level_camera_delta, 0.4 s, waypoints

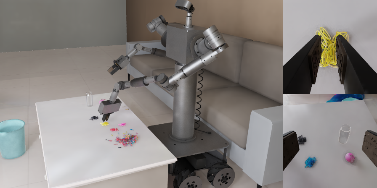R -239 605 2164, -75 60 -28, -33 4 94, 78. L -256 858 1833, -34 91 25, 74 10 66, 17. Camera 897, 0 34 94, 100 0 0

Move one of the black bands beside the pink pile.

R500500500 L514502362490469475499
